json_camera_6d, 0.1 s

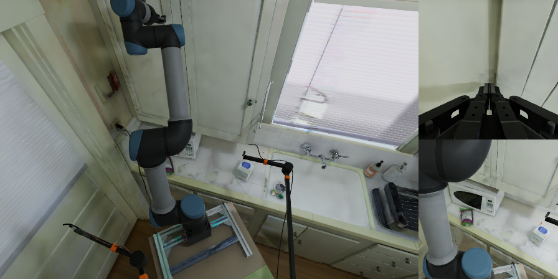R -229 -548 942, 22 -33 92, 97 18 -16, 1. Camera 1433, 0 -66 -75
{"arm": {"position": [-0.229, -0.548, 0.942], "rotation": [0.114, -0.925, -0.362, 0.970, 0.182, -0.162], "gripper": 0.001}}

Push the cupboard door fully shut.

{"arm": {"position": [-0.229, -0.548, 0.942], "rotation": [0.113, -0.926, -0.360, 0.970, 0.181, -0.163], "gripper": 0.000}}
